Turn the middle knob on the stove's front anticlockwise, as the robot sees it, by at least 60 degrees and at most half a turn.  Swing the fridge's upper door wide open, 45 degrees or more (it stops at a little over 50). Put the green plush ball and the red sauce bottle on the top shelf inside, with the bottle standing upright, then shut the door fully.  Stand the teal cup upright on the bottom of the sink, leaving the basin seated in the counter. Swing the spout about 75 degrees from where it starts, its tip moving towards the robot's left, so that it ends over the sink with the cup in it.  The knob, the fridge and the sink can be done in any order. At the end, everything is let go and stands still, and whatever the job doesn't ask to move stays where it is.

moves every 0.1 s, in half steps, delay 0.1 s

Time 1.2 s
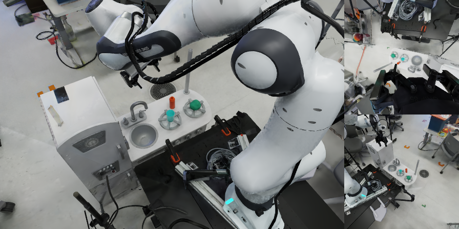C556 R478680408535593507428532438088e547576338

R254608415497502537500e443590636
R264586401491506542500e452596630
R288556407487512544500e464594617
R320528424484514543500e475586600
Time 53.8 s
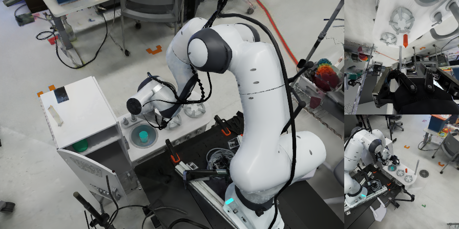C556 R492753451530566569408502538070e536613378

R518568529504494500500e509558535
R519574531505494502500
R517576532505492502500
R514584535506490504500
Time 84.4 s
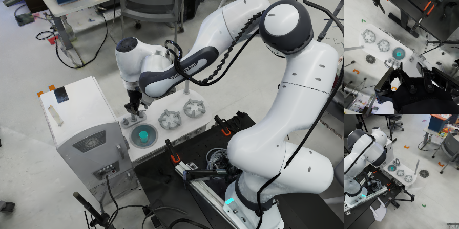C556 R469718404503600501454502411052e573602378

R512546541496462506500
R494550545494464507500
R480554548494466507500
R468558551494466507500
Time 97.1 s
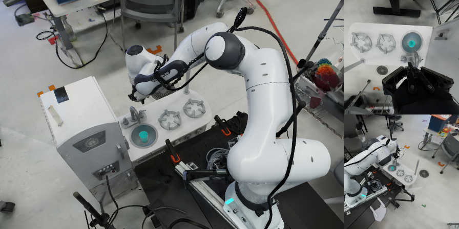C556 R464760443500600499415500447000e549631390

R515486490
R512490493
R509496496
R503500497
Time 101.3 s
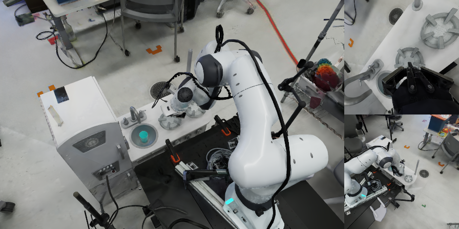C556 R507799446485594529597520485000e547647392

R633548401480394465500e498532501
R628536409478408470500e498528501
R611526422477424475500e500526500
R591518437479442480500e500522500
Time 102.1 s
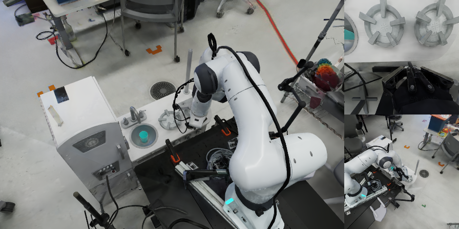C556 R534805432496599512588498547000e546651392

R507506469491498499500
R508506471492500501500
R508506471490500502500
R510506475492500501500
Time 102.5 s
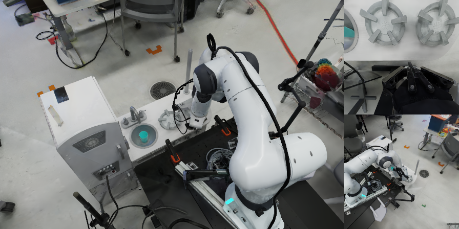C556 R534806430496599510587499549000e545652392

R509504484
R506502493
hold
hold
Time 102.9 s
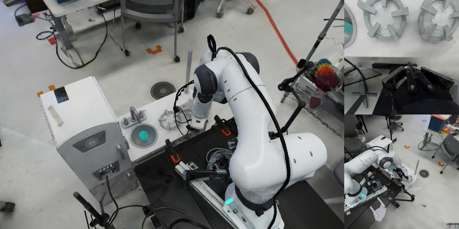C556 R536806428496600507587500549000e546652392

R494498502
R494498502
R494500502
R498500501
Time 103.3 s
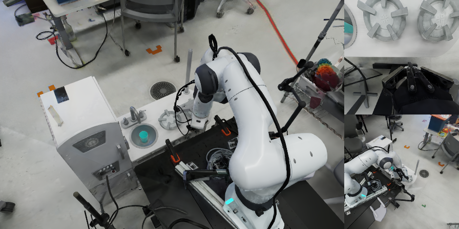C556 R535806428496600507587500549000e547652392

hold
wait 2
R502516499
R502530499
R502558499
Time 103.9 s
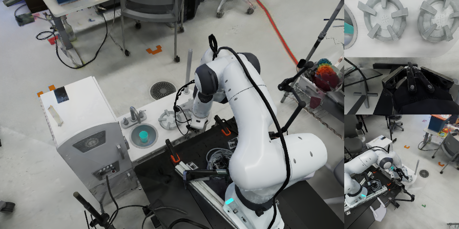C556 R535807428495600507588501548000e547654392

R503582501
R501590502
R500590504
R497574508
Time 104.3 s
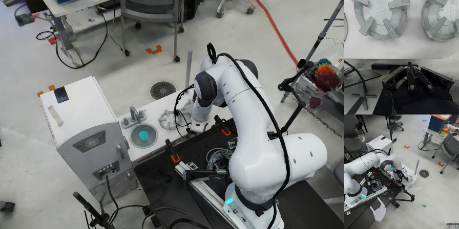C556 R535817427496600507587500549000e547663391

R495558510
R494536511
R494520511
R490510506
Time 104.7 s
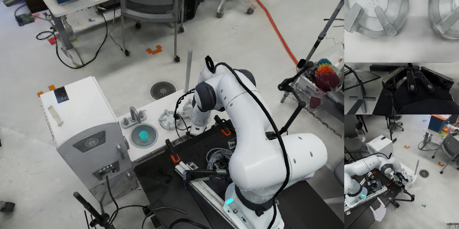C556 R535824428495600507587501549000e548671389

R483506500
R478504493
R472504487
R468504484
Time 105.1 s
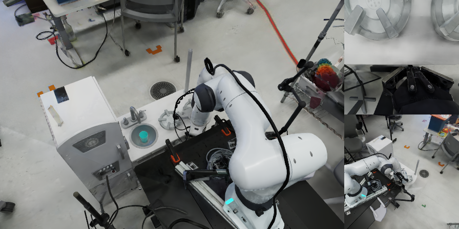C556 R533824428494600507587501549000e547672389

R470504484
R478502487
R478504487
R478504487
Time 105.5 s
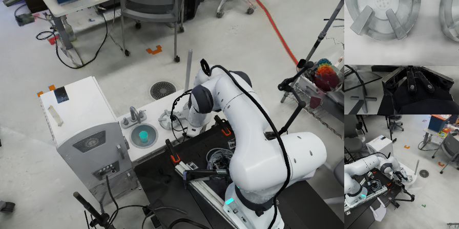C556 R530824426495600507587501549000e544672388

R477504485
R474506482
R471508481
R474508482
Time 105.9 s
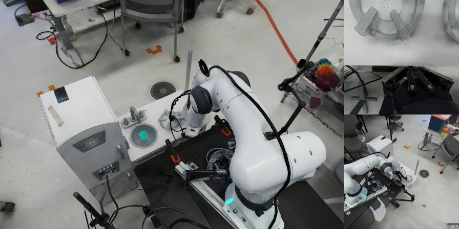C556 R528824426495600507587501549000e543672388

R484506487
R495506491
R502504495
R504504499
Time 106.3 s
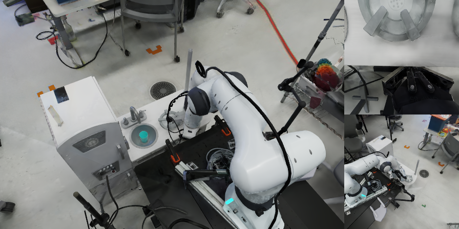C556 R525824424494600506587502549000e541672387

R504504499
R504504499
R504502500
hold
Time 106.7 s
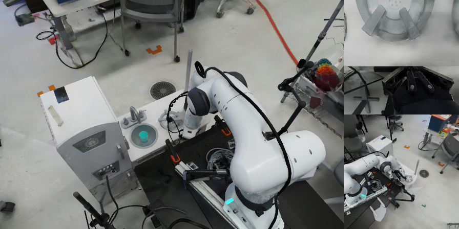C556 R525825423495600507588501547000e541672387

hold
hold
R501496502
R501496502
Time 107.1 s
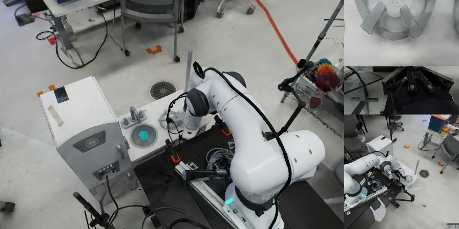C556 R525825423496600507588500548000e540672387

R501496502
R501496502
R501496502
R501496502
R501496502
hold
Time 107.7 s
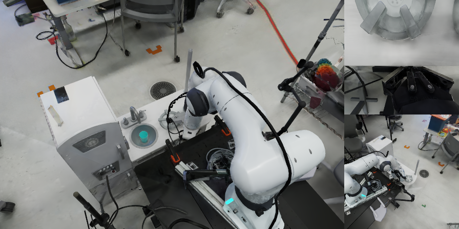C556 R526825424496600508587500549000e540672387

hold
hold
hold
R497500497
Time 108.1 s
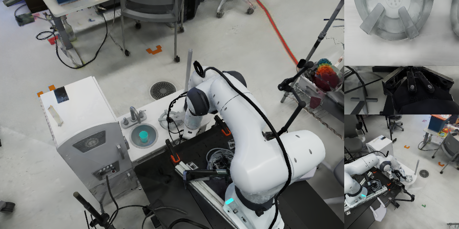C556 R526825424496600508588500548000e540671387

R495502498
R495500498
R496500500
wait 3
R501484497
R502468493
R501438491
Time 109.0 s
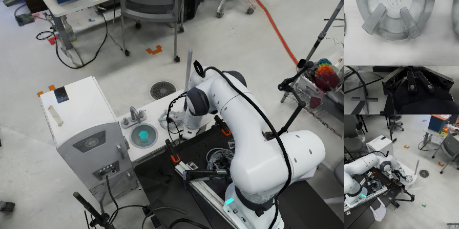C556 R525824423495600507588500548000e540670387

R505412490
R504376488501500497540
R506350487501498497540
R509332484501498497540
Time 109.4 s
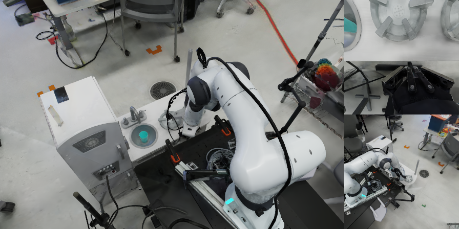C556 R524811423494600506588502547012e540656389

R512324480503498497540
R517322476503498497540
R518324476503500497540
R518332476502500495540
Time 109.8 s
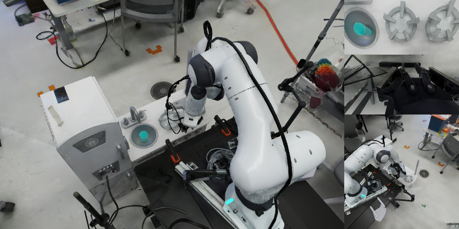C556 R524791422494600507588502548046e540636388

R518338476502500495537
R517362478502500495527
R514380482500500496518
R512422487500502496508e479436457
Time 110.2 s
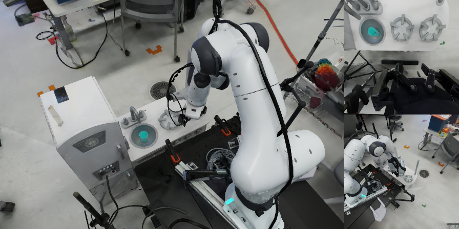C556 R525767419494600507587502549088e541616382

R512454491e479464469
R509480495
R507492495
R504496500
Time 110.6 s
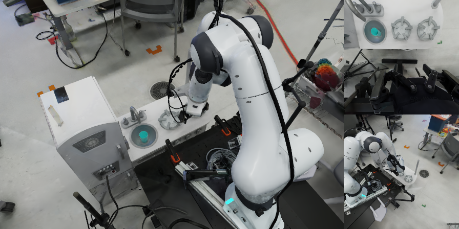C556 R526762418495600508587501549087e539610378

R504494505
R502494506
R500494504
R497496503
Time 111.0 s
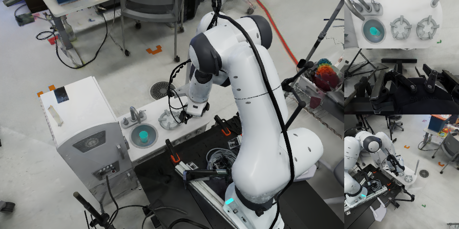C556 R527762418496600508588500548087e539610378

R497498503
R497500503
hold
hold
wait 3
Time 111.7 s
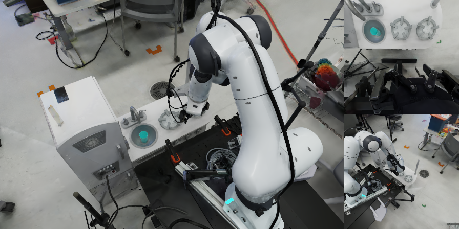C556 R527761418496600508588500548087e538610378

hold
hold
hold
hold
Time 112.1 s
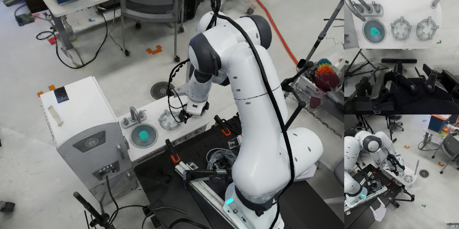C556 R527761418496600508588500548087e538610378

hold
hold
hold
hold
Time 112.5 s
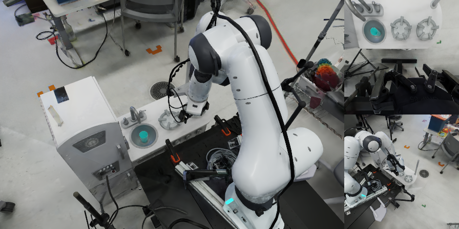C556 R527761418496600508588500548087e538610378

hold
hold
hold
hold
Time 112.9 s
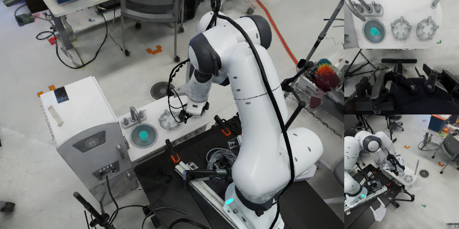C556 R527761418496600508588500548087e538610378

done
